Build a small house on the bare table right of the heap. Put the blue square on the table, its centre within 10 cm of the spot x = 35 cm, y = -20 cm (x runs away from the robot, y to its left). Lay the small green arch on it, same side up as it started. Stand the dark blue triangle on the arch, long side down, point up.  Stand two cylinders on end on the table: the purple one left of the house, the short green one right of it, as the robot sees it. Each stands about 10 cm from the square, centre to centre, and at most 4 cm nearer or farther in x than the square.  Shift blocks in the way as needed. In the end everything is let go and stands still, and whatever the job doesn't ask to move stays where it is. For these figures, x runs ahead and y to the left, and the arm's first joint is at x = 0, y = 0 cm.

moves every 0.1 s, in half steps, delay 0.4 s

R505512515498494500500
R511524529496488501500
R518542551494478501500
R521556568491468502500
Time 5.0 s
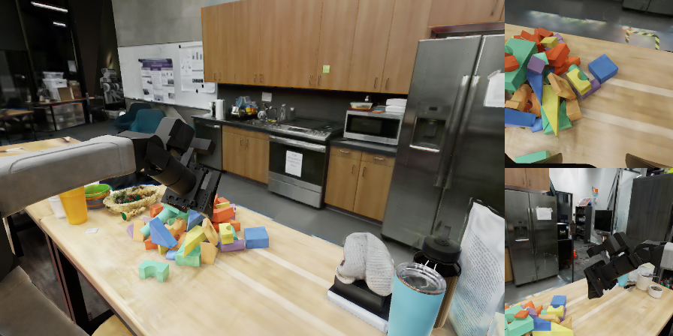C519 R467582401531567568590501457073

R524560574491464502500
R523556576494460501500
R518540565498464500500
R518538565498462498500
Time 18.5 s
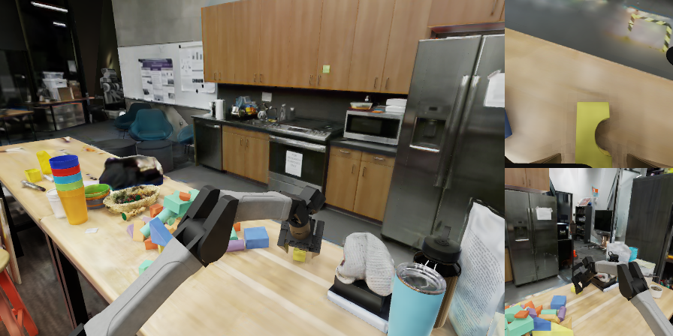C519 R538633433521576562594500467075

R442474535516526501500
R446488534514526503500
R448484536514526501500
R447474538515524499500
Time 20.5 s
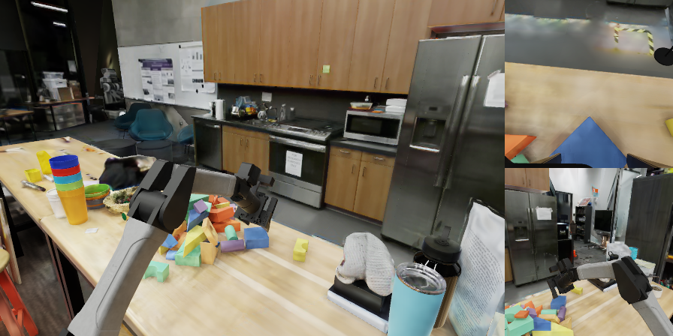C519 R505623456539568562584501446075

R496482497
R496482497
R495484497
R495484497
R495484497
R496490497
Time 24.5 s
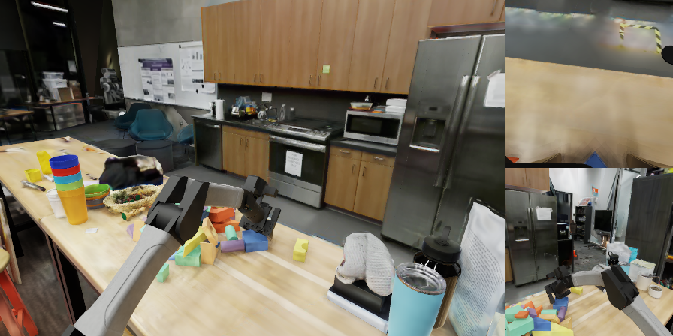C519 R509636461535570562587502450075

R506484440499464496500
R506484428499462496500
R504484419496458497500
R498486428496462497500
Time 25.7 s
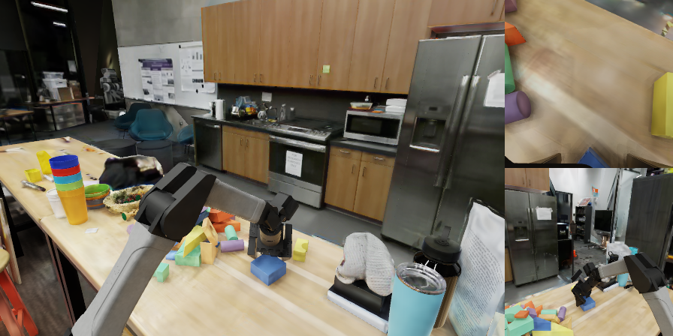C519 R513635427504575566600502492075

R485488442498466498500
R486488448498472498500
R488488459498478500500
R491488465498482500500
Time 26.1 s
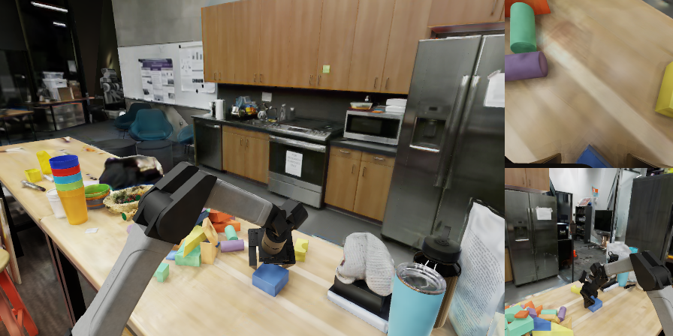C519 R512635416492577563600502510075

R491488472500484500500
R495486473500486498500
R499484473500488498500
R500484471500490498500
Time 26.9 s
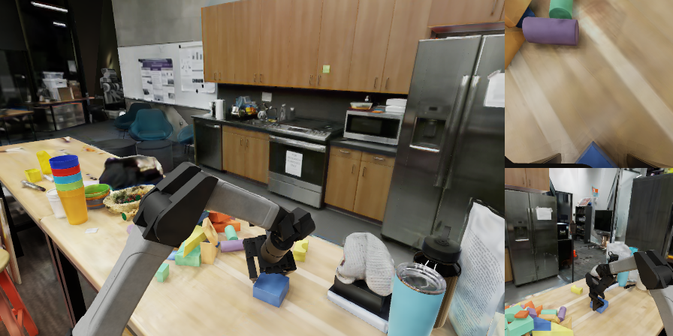C519 R509635407481579558596502528075

R506482493
R507482495
R507482495
R507484497
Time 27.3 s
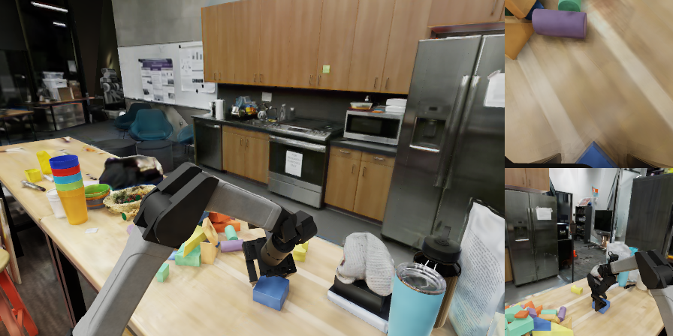C519 R509635404478579557595503532075

R508484502
R507486506503500495500
R507490507
R505494507
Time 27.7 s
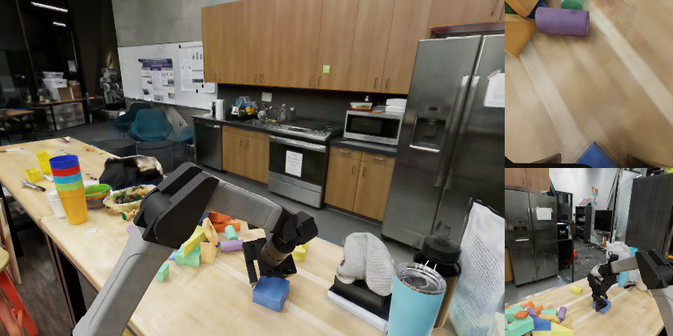C519 R509635403478579557595504532075

R505498507
R505500507
R505500507
R505500505
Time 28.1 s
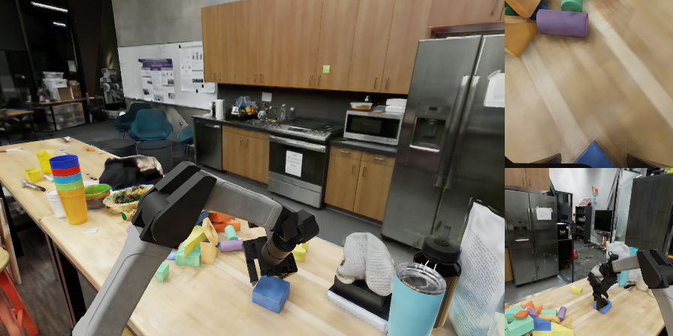C519 R509633402478579557595503532075

R504500503
hold
hold
hold
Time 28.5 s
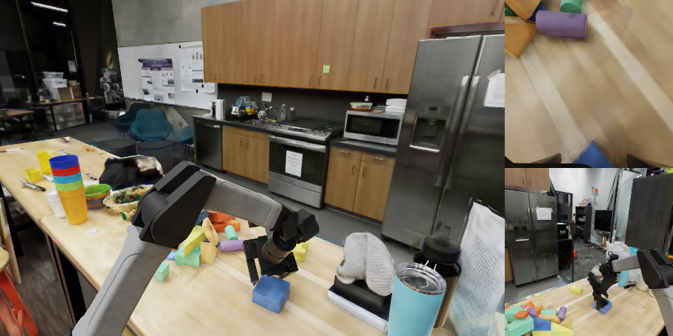C519 R510633403479579558595502532075

hold
R497500504
R496498507
R493490513
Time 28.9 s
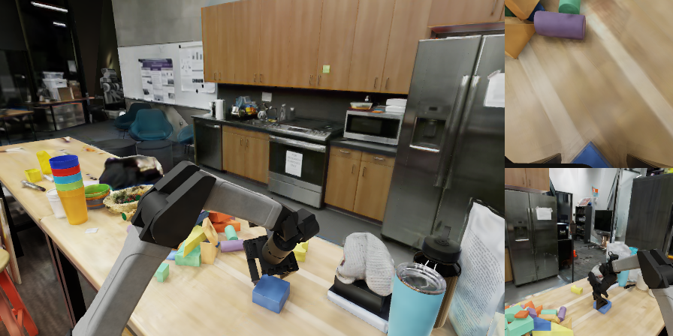C519 R510633403480579558595501532075

R492482519
R485470525
R482462529498504502500
R470458537500506502500
R462458545500510502500
R458466559505510505500
R459474571509512508500
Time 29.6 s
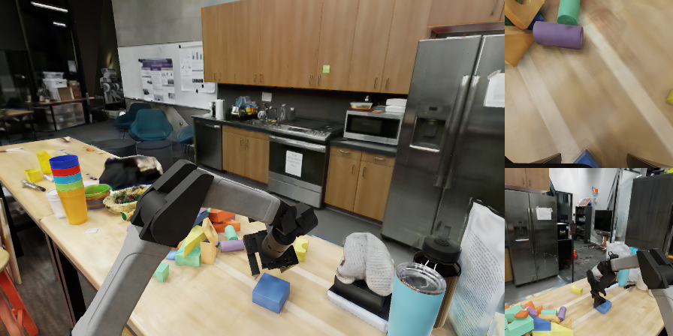C519 R510630407481578559595498533075

R469484561509512508500
R470488565511510515500
R467488573513508517500
R466490575514506519500
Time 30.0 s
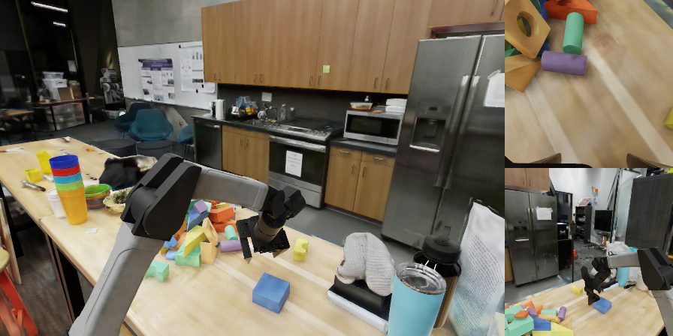C519 R505623415482577562595498531075

R457504581512504523500
R449522581509502526500
R448536575505502527500
R450544567499502524500
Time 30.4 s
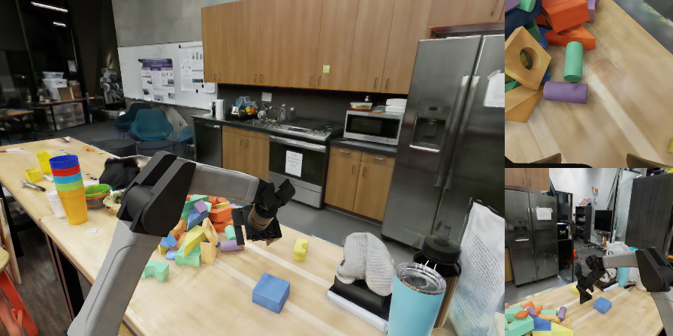C519 R500619425482572567596499528075

R456542558498502520500
R463538552497502516500
R469536541497502514500
R478536528496502511500
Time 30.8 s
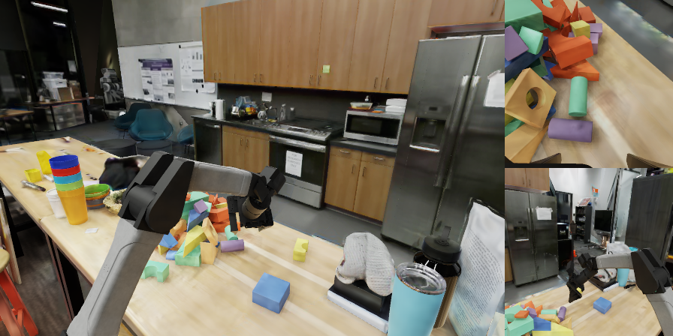C519 R494616438477566572596503528075

R483540523494502511500
R484542519492502511500
R484544519492502509500
R480546516492502509500
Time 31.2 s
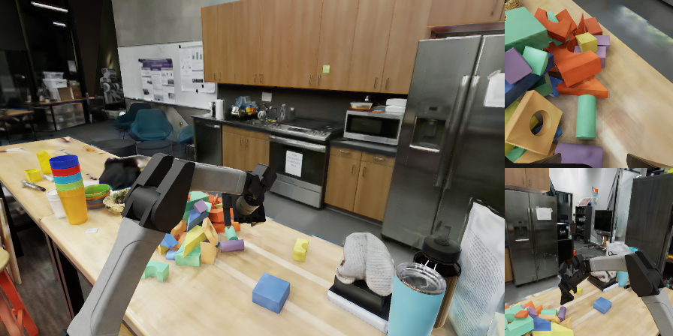C519 R489616445475563573596506528075

R483546515492502509500
R485548515490502508500
R489548512490502508500
R493546507491502506500
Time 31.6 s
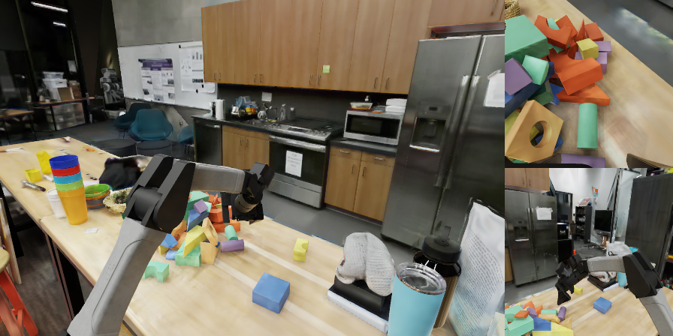C519 R487616449474562574596507528075

R494546501491502506500
R496544499491502506500
R496544499491502506500
R496544499491502506500
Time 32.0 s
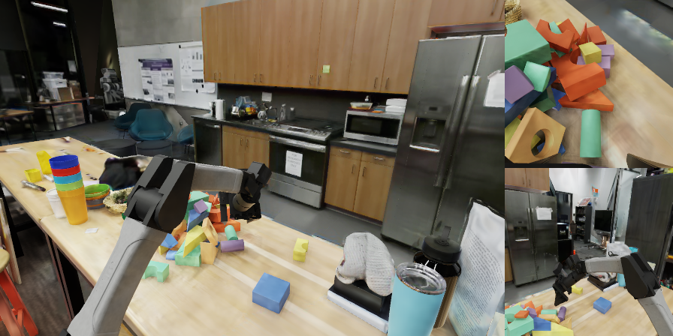C519 R486616451473562574596508528075

R495542497491502504500
R495528497493502503500
R496510499
R498502498
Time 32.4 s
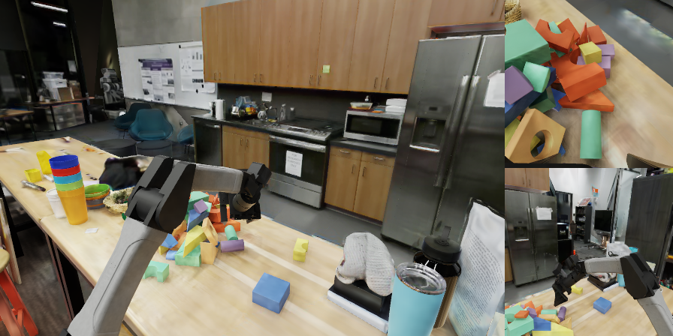C519 R485617451473562573596509528075

R500502498
hold
hold
hold
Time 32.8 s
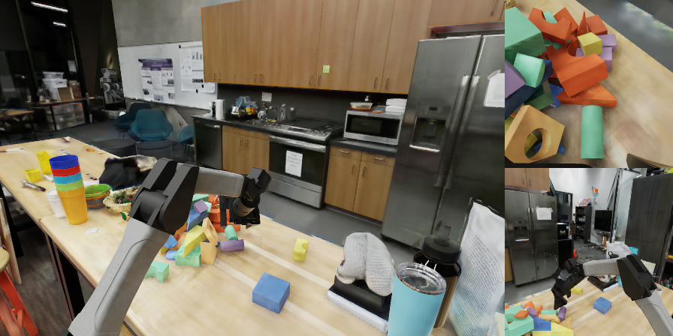C519 R485622451472564572596511527075

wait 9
R496510507500500500494
R493520513500500500494
R489534522500500500489
R484546527500500502489
R483548523498500502494
R486544520498500502496
R491534514500500502491
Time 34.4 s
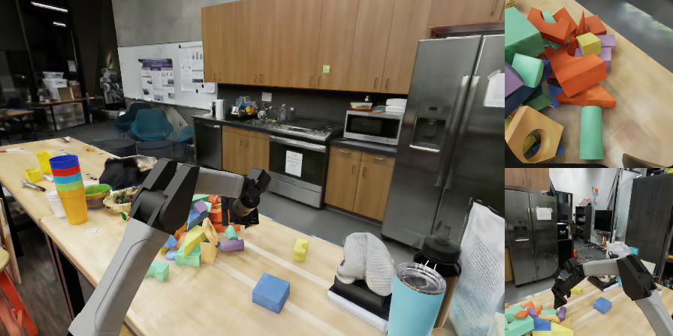C519 R485622452473564572596511527066

R495526513500500500495
R496524511500500500509
R494522511
R492524509
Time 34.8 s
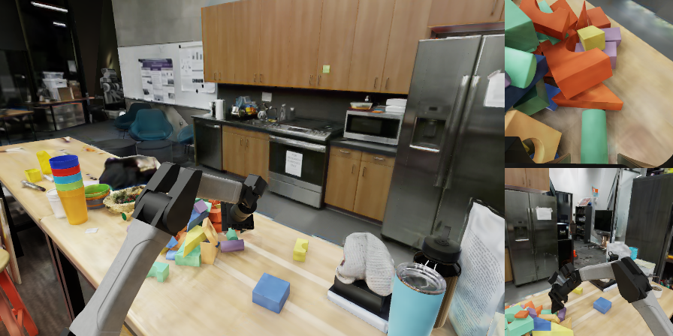C519 R483629455472564571596512527046

R493524507
R493526507
R493522505
R493518503
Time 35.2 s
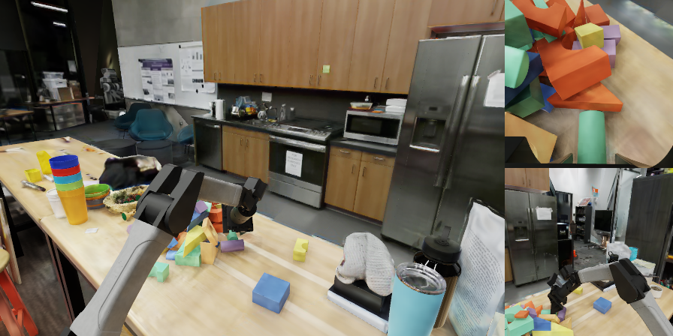C519 R483631456472564572596511527048

R493514503
R493510503
R493510503
R493510503
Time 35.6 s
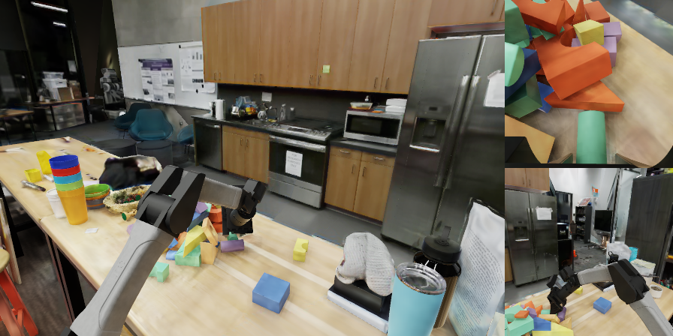C519 R483633457472564572596511527048

R494510501
R496508501
hold
hold
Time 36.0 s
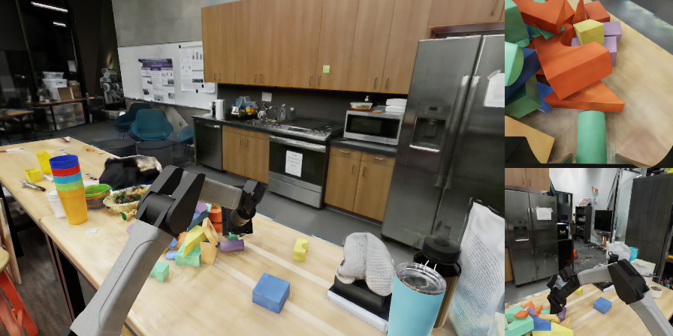C519 R482633457472564572596511527048

hold
hold
R502498500502500500494
R502496500502500500494
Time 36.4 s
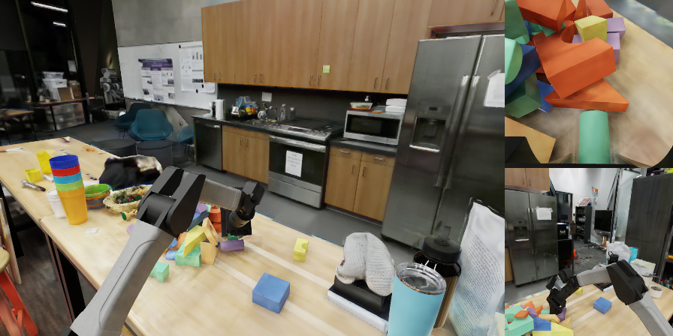C519 R481635457472564571596512527048

R502498500502500500489
R500498500500500500489
R500498498500500500489
R500498498500500500489
R500498498500500500489
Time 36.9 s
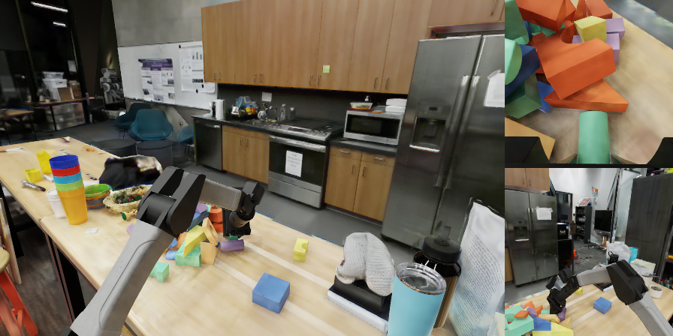C519 R482635457472564571596512527039

R500498498500500500489
R500498498500500500489
R500498500500500500494
R500498500500500500494
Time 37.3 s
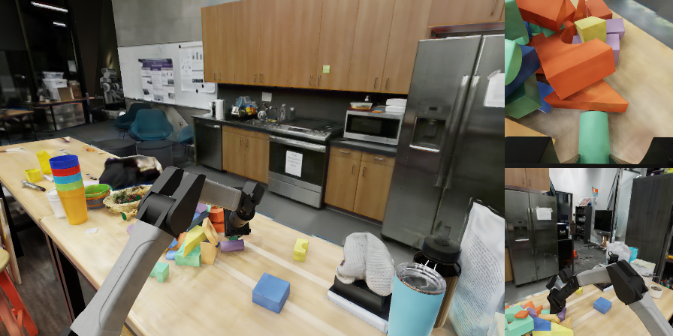C519 R482635457472564571596512527028

R502488498500500498494
R502476498500502498504
R508452489500502492500
R514430482498504487500
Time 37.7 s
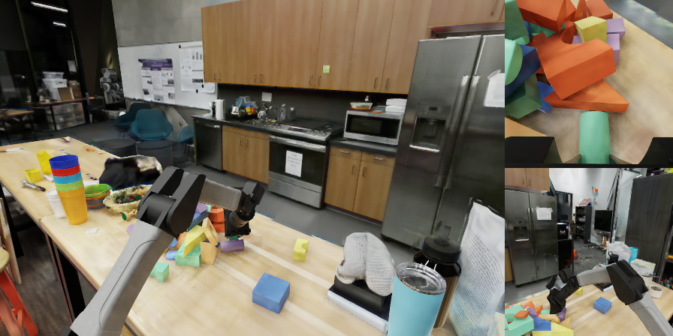C519 R481635457472564571596512527026

R525394468497508475500
R533362460497510465500
R541340449497512454500
R547336440496514448500
R549350430493514445500
R550366424486514446500
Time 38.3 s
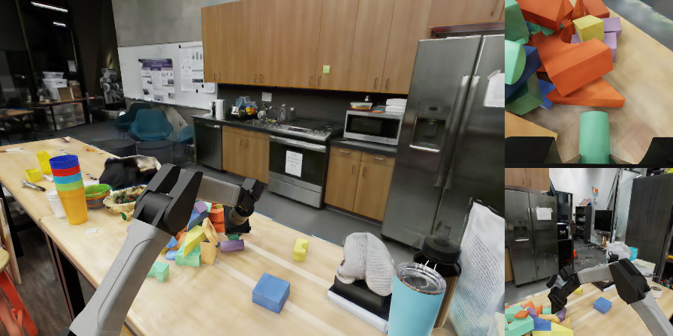C519 R483630454477568570597508524026

R552396417479512451500
R556414413473510454500
R563432413468504457500
R565440411463500460500
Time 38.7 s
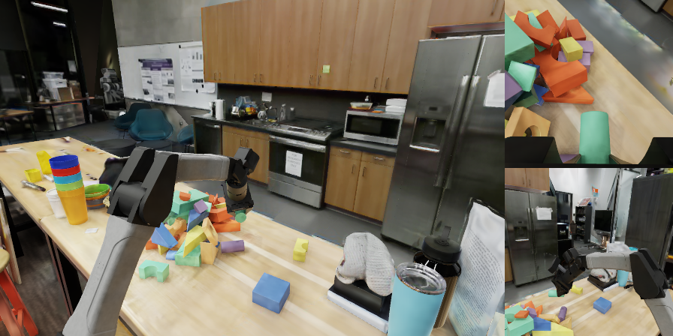C519 R490606448498570572597485517026

R551450429471498470500
R554462425469498473500
R554480423464496474500
R544486435467496479500
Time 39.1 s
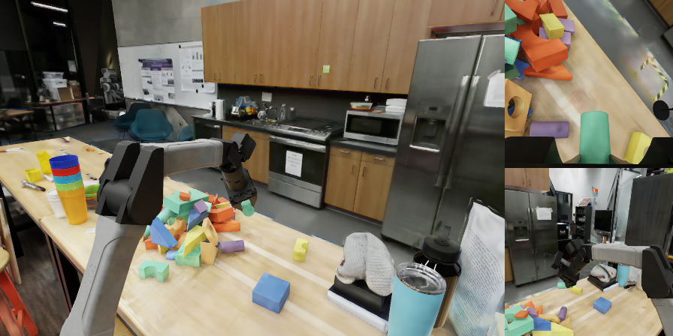C519 R497598438515577562593467517026

R550492433464494478500
R555498430460494478500
R546500442465494483500
R552502435463494480500
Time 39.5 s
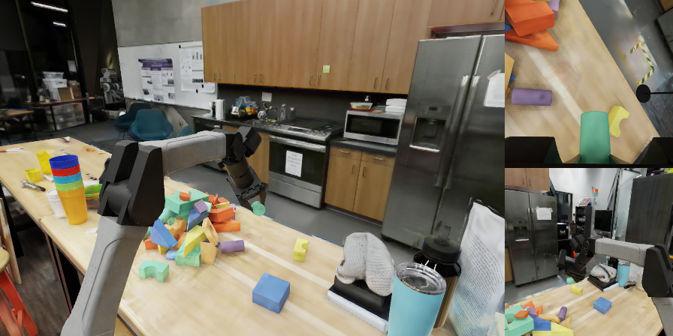C519 R504594429526582551588458523027

R557500430460494478500
R548496442467494481500
R553500437463494480500
R557504432457494481500
